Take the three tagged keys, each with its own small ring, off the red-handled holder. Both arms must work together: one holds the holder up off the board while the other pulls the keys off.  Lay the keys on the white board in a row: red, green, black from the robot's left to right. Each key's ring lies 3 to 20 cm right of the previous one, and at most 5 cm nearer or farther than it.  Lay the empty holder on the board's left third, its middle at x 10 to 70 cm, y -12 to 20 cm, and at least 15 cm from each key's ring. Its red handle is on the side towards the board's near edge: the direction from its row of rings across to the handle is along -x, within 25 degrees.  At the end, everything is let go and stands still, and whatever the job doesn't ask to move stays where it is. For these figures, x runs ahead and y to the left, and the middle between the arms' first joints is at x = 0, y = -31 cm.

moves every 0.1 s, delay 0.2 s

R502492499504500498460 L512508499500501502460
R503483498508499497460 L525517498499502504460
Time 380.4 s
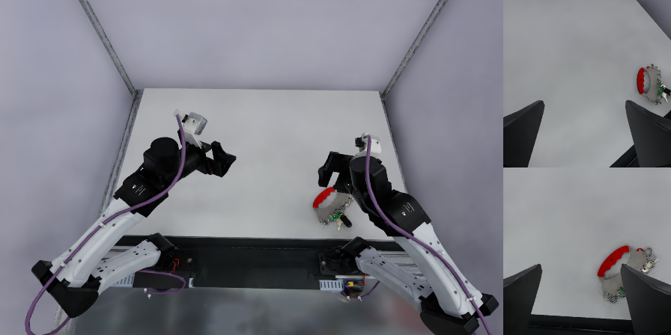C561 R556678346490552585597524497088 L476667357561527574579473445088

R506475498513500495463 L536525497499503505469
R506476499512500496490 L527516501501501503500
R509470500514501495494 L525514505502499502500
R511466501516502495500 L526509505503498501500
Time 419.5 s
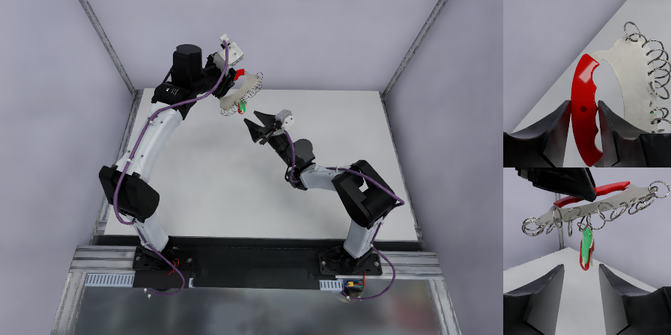C561 R495670394436460566572500570039 L482655415561533572564531430029

R489521513497500497500
R489520512497500497500
R490518511497500497500
R490517510497500497500
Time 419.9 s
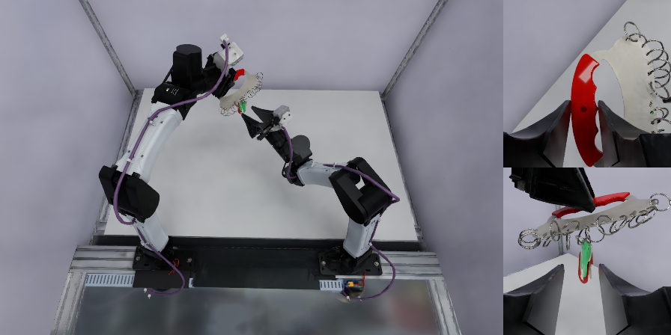C561 R493670397437458565572500570039 L482655415561533572564531430029

R489518510496500497500
R489520510496501497500
R491523508495501496500
R493523507495501496500
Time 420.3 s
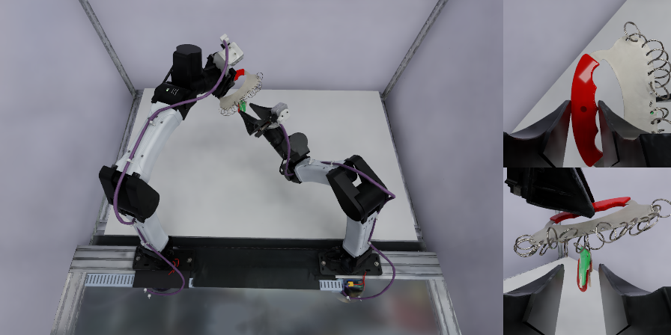C561 R491668398437457564571500570039 L482655415561533572564531430029

R495522507495501496500
R496521507496501496500
R496521506496501497460
R496522506496501497461
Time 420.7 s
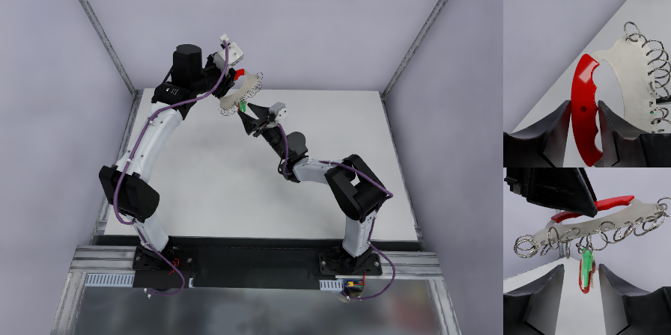C561 R490669399437457564571500570039 L482655415561533572564531430029

R497520505496501497474
R497514502498500497500
R497512501498499497500
R497512501497499497500
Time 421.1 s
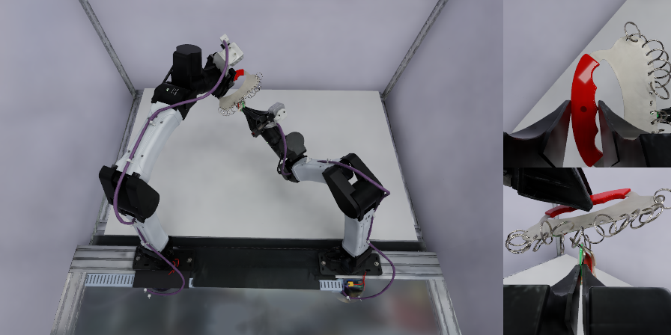C561 R490671400438458566572501569003 L481655415561534572565531430029

R497512501497499497498 L501498499
R498511501497500497498 L501498499
R498510501497500497498 L501498499
R498510500498499497498 L501498499
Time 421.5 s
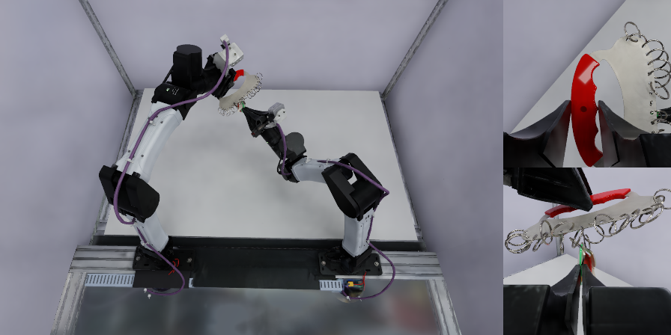C561 R490672400437458566572501569003 L481656415561534572565531430029

R498510500498499497498 L501498499
R498510501498500497498 L501497499
R498509501498500498498 L501497499
R498509501498500498498 L501497500
R499508501 L501497500
R499507501 L501496500
R499506500 L501496500
R500505500 L501496500
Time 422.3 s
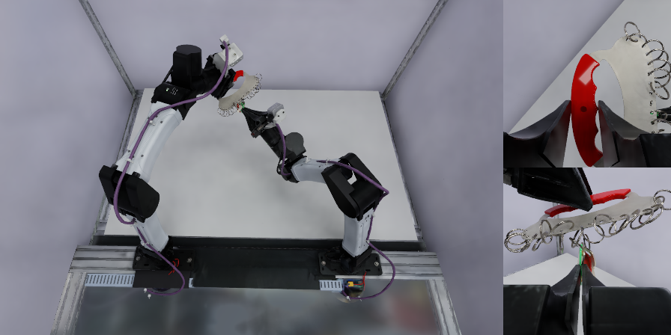C561 R490672400437459566572500569003 L481657416560535572565531430029

R500505500 L501496500
R500505500 L501496500
R500505500 L502496500
R500505500 L501496500
R500505500 L501496500
R500505500 L501496500
R500504500 L501496500
R500504500 L502495500
R500503500 L501495500
R500503500 L502495500
R500503500 L501495500
R500502500 L501495500
L501495500
L501495501
L500495501
L500496501
L500496501
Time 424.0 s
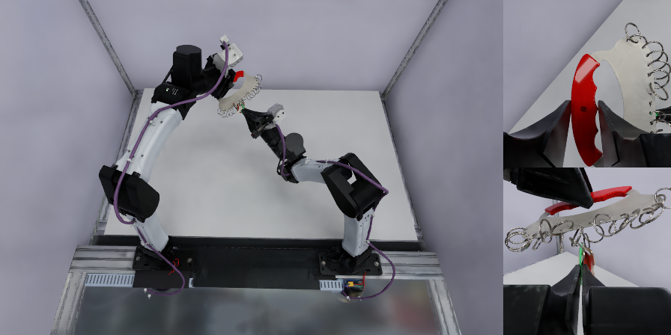C561 R490673400437459566572500569003 L481656415561535571564531430029

L500496501
R501498494494499504498 L500496501
R503496488488498509498 L500496501
R505493482483497514498 L500496501
R505490478479496517498 L499496501
R506487478478495520498 L497497502
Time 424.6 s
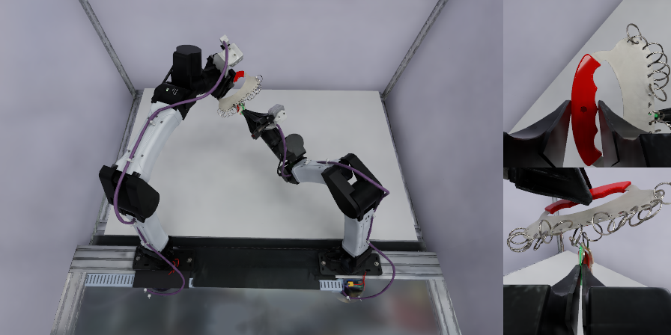C561 R491674398439461569572508569002 L482656415562535570564530429029

R506484478479495521498 L494497504502498500490
R508482477479495523498 L493497505502497501490
R509480477480495523498 L492497505503497501490
R515480474482495522498 L491497506503496502490
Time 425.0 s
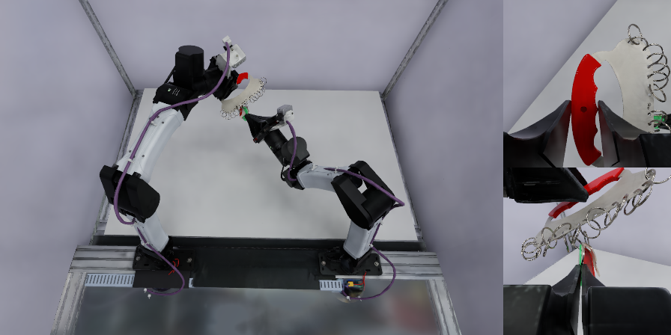C561 R493672394443467575568532566002 L485656413565534568562528426029

R520480471485495521499 L489497508503495502490
R523485465490496516499 L487497509504494502490
R524489463495497512499 L483495512505493503490
R522491464499498509499 L476493518507491503490
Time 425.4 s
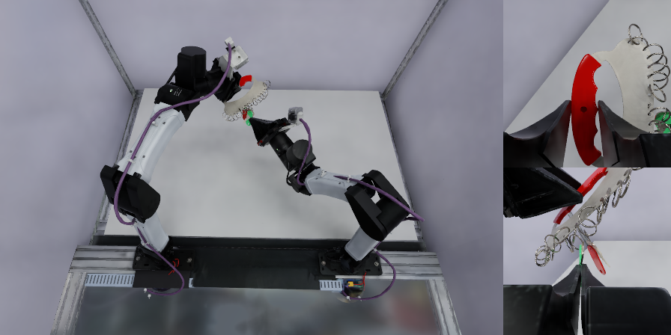C561 R498671388446472580560554559002 L489657410569536563558524422029

R515490472501498507499 L468491525509487504490
R513490475503499506499 L463488532511485504490
R513491477503499505499 L460486535513483505490
R514491476503499505499 L459485536513482505490
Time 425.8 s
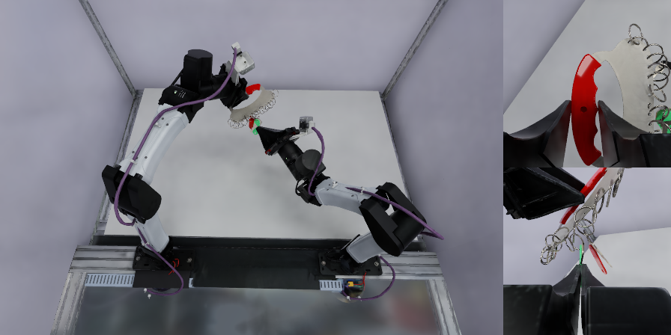C561 R503672381447473580558558558002 L493659405574538555553518417029

R514459482510500511499 L474502515504490506490
R512427489518501518499 L503522491493502506490
R510419491521501519499 L520533482488508506490
R508423493520501519499 L518536483486508505490
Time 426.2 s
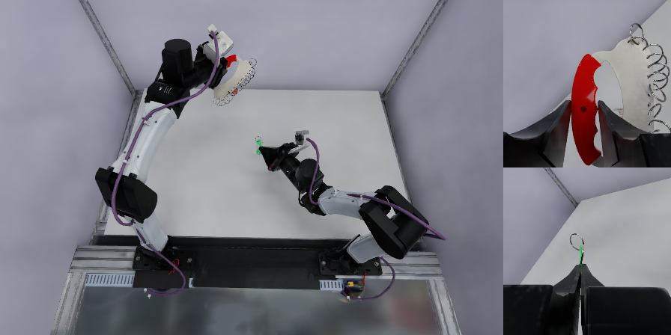C561 R505691376443493582564558549002 L477646420557521579571536439029

R507426494519501518499 L510536486486506504490
R507426494519501518499 L503533490487504503490
R508426495519501518499 L500529494488502503490
R509429493519501518499 L499526496490501502490
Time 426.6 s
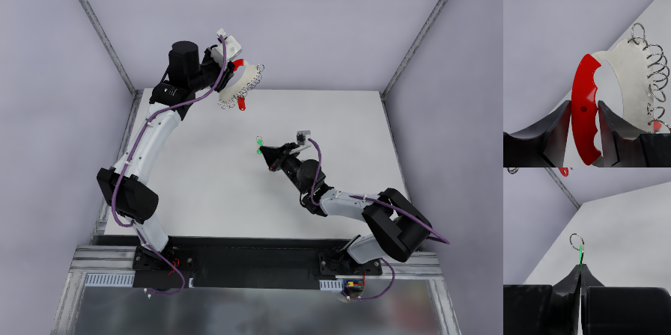C561 R505689375443492582564558550002 L482648417561525575566536434029

R509438492517501516499 L499522498492501502490
R509450492515501514499 L499517500494500501490
R509462491512501511499 L500513501496500501490
R510469491510501510499 L500508501
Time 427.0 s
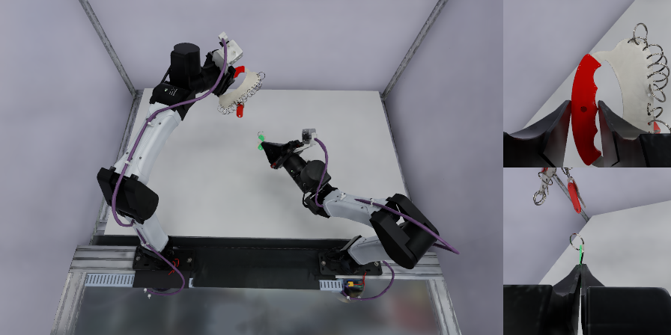C561 R506680374444482581560558555002 L482653415562531572564532430029

R509473492509501509499 L499503501
R507473494509501509499
R505474496509501509499 L499496501
R505475497509501509499 L500496501
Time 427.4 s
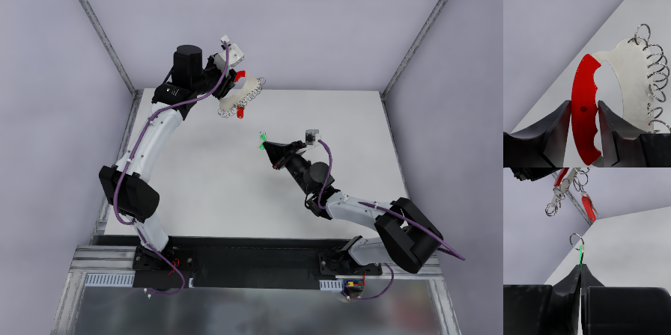C561 R507679372444480581559558555002 L482656415562534571564531429029

R505475497509501509499 L500496501
R505475497508501509499 L500496501
R504477497508500508499 L500496501
R504480498507500507499 L499496501
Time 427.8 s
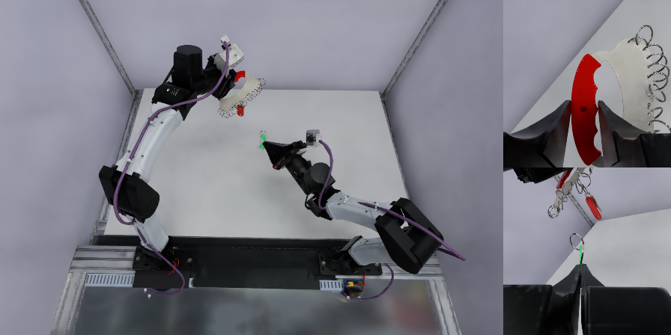C561 R507677372445478580558558557002 L482656415562534571564531429029

R503483498506500506499 L500496501
R502487499504500504499 L499496501
R502492500503500502499 L500496501
R501497500 L500496501
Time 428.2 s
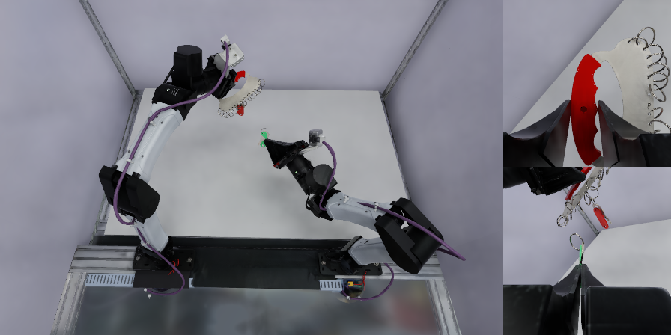C561 R508673371446471579555558559002 L482656415562534571564531429029

L499496501
L500496501
R501502502 L500497501
R500502501 L499497501
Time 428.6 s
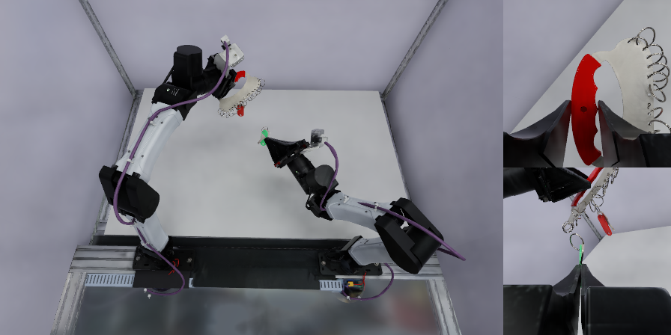C561 R508672371446469578554558560002 L482656415562534571564531429029

R500502501 L499497500
R499502500 L499498500
R500502501
R499502500
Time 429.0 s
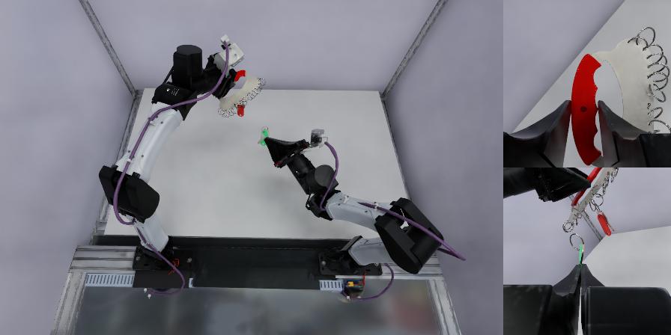C561 R508672371446469578554558560002 L482655415562533571564531430029

R499502500
R499502500
hold
hold
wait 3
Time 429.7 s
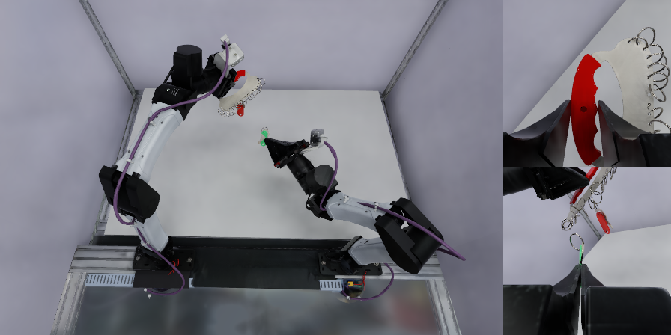C561 R508672371446470579555558560002 L482655415562533571564531430029

hold
R504512504494501495499
R508526508488502489499
R511537511483502484499
R513541513481502482499
R511544513480501481499
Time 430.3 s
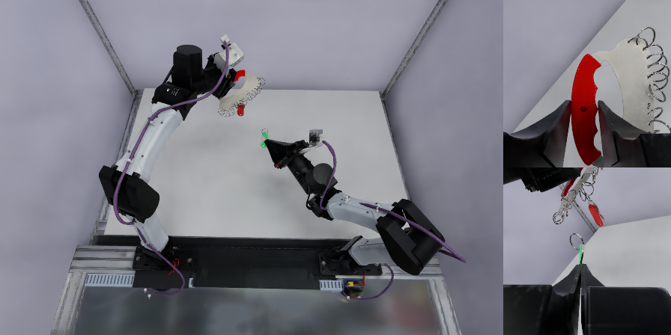C561 R510678373446481582560559554002 L482655415562533571564531430029

R509544512480501480499
R510543512481500479499
R511543511481500479499
R512544512480500479499
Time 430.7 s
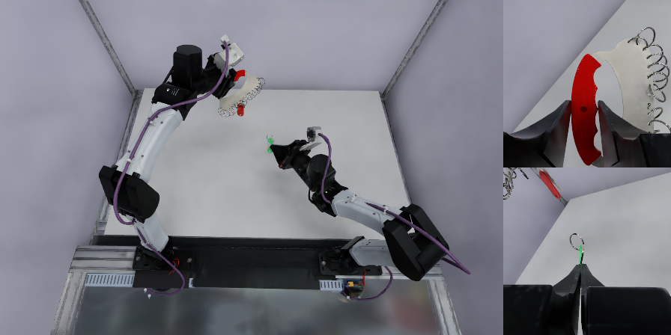C561 R514691377447507585572557540002 L482655415562533571564531430029

R511548512479500478499
R511550511479500478499
R513550511479500478499
R514548510479501478499
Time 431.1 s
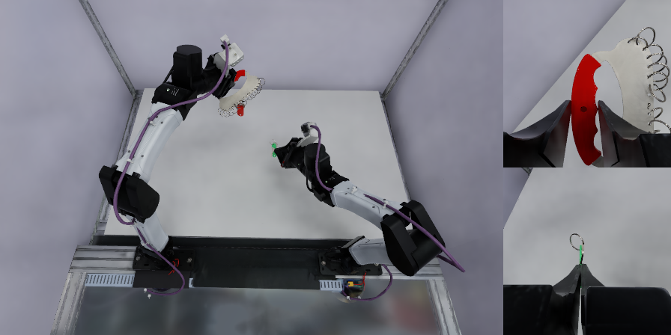C561 R518704380453533582583549528002 L482655415562533571564531430029

R515545510480501478499
R514543508482501480499
R515542506483501481499
R513530504489501486499
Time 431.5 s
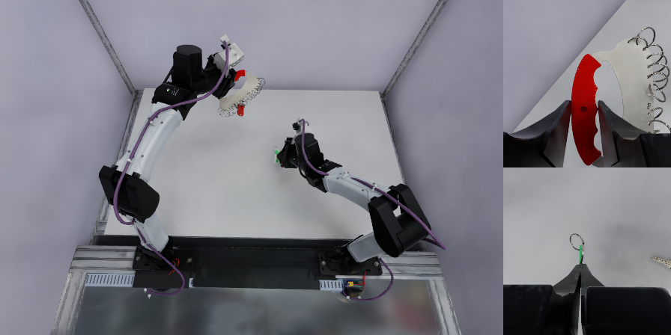C561 R521718383462558572591537519002 L482655415562533571564531430029

R511525502494501491499
R509520501499501495499
R508519503501501497499
R507518503501501497499
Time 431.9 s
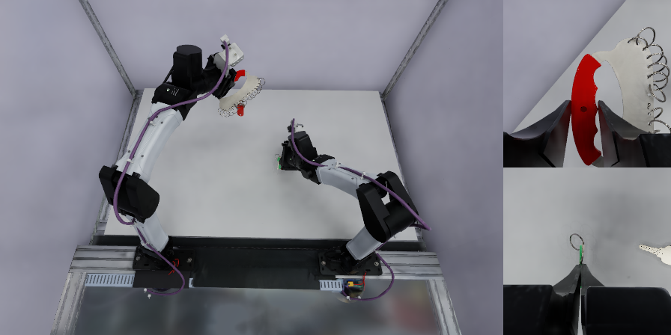C561 R523726383468569565594530515002 L482655415562533571564531430029

R506517503501501497499
R505513504503500498499
R504512504503500499499
R505513503503501498499
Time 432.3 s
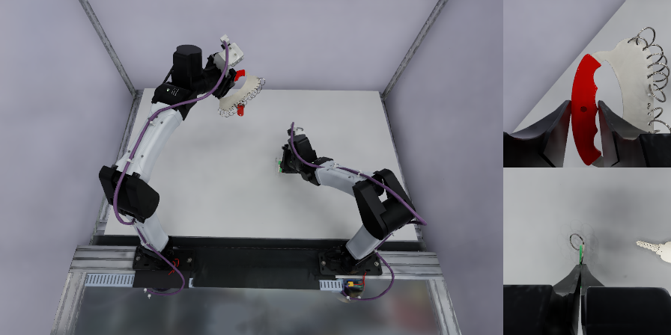C561 R524731382469570564595529514002 L482655415562533571564531430029

R504513503
R504512503503501499499
R504512503
R503509504
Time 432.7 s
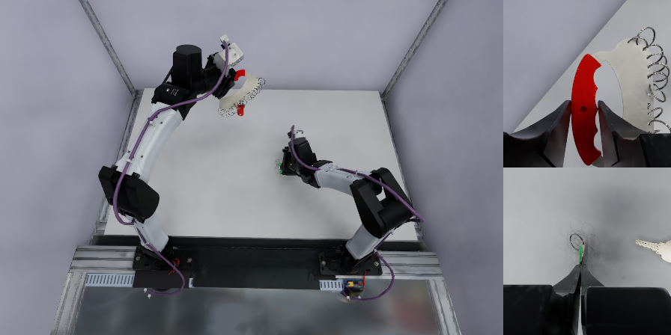C561 R525734381469570565595529515002 L482655415562533571564531430029

R503507503
R504507503
R504506502501500498531
R504506502501500498531
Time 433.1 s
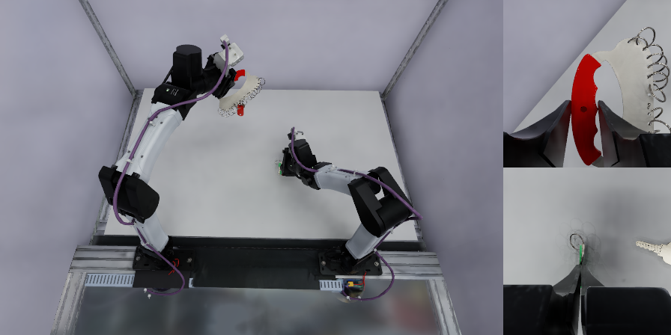C561 R524735381468568566594529515002 L482655415562533571564531430029

R504506502501500498526
R504505502
R503503502
R502500502
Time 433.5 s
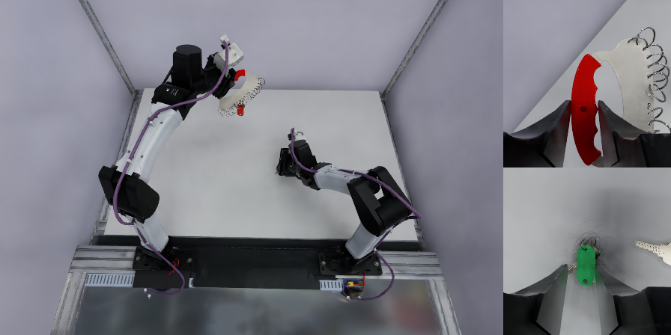C561 R525736381469569565595528515031 L482655415562533571564531430029

R500499502
hold
hold
hold
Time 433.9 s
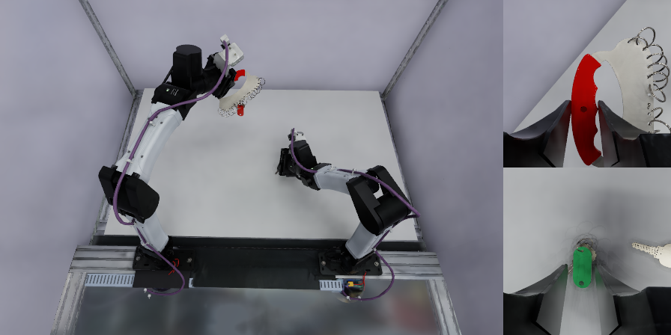C561 R525736382469568566595527515031 L482655415562533571564531430029

hold
R502484493499500500508
R505468487499500500508
R502456487503498501506
R498445492508495504500
R491448499514491506500
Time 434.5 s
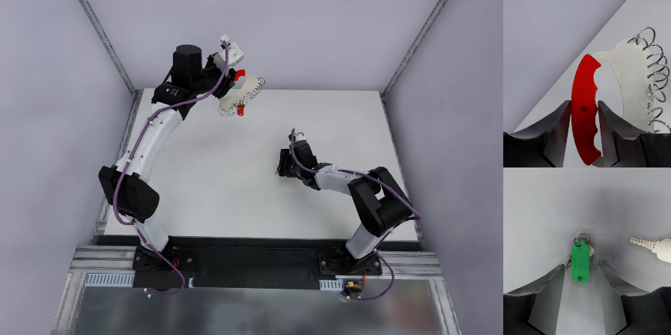C561 R527733380470569565595527515039 L482655415562533571564531430029

R487458503516487506500
R482463505518484507500
R479462507520482508500
R478457509523482510500
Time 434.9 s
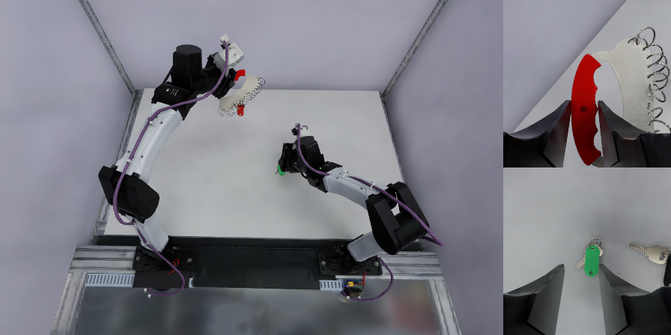C561 R525721381463559572593528525039 L482655415562533571564531430029

R476450511525481511500
R475447511526480512500
R474445511527480512500
R474446510527480512500
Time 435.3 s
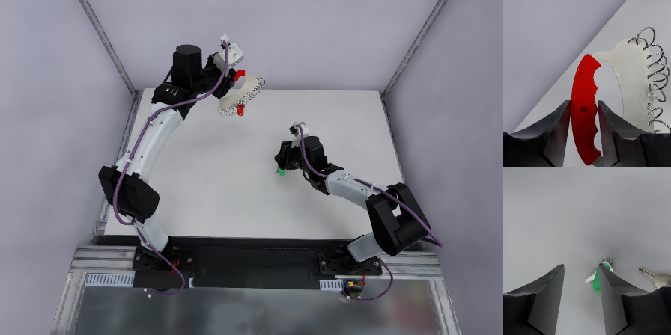C561 R521714384449543574586528543039 L482655415562533571564531430029

R474450508526479511500
R474455507525479510500
R475457507525479509500
R474453506526479510500
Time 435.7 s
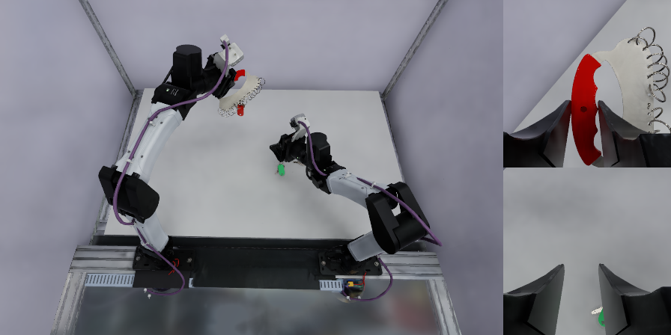C561 R515703388435521573576524561039 L482655415562533571564531430029

R474447507527479510500
R474443508529479511500
R475442507529479511500
R475445505527480512500
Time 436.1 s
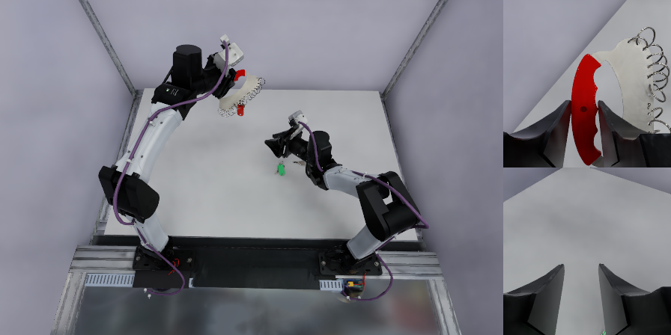C561 R510696392423504564563517575039 L482655415562533571564531430029

R474448504525481512500
R469447504522483515500
R466448505518484518500
R473458500512487515500
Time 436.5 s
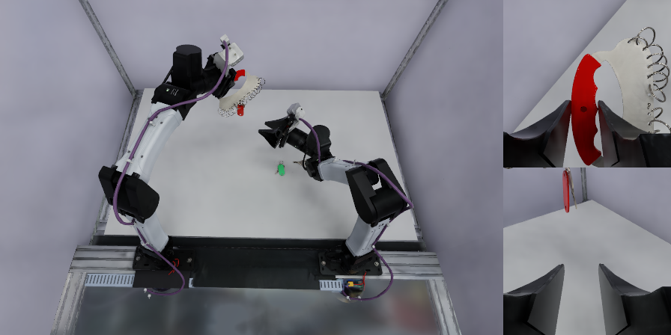C561 R503686396415484551551505586039 L482655415562533571564531430029

R482469495507490510500
R488478488504492506500
R490480489503494504500
R491483491502495503500
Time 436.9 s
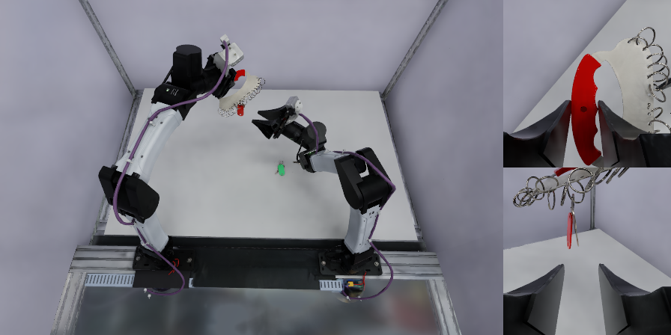C561 R499680399415471543545502589039 L482655415562533571564531430029

R490486492501495502500
R492488493501496502500
R495491495501497501500
R499494497
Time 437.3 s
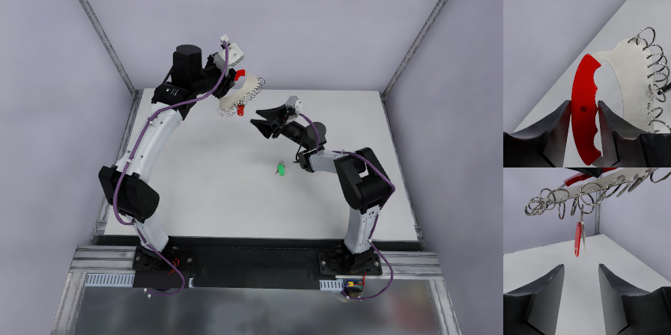C561 R497677398414468540542502591039 L482655415562533571564531430029

R501496499
R501497500
R501497500
R501497501
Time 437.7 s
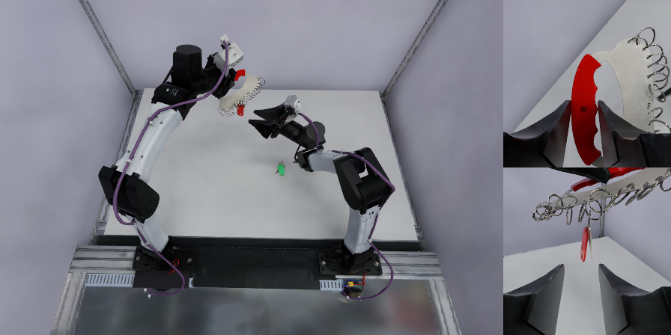C561 R497677397413468539540502592039 L482655415562533571564531430029

R501497501
R501497500
R501498500
R501499500
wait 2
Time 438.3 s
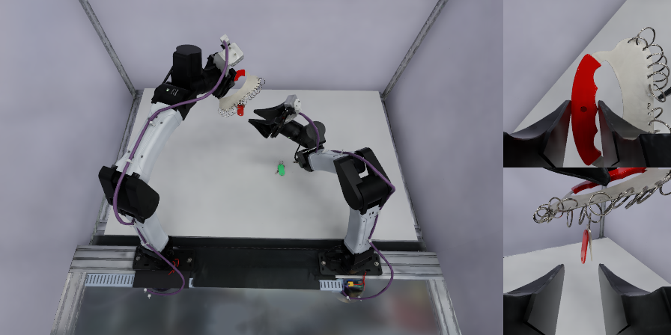C561 R497676397413468538540501592039 L482655415562533571564531430029

R501502501
R501502501
R501502501
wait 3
R493506506
R487511510
R484513512
R481518513
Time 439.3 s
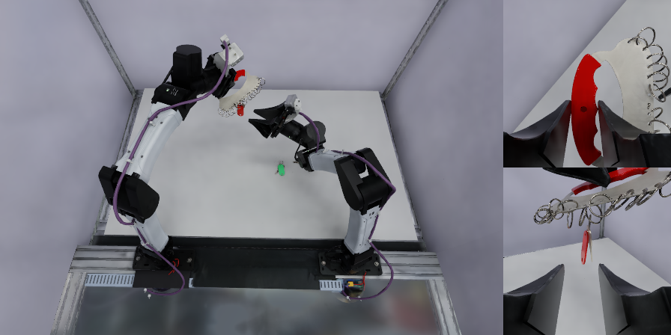C561 R496675397414467538540501592039 L482655415562533571564531430029

R481524513
R483521513
R487517511
R488516510
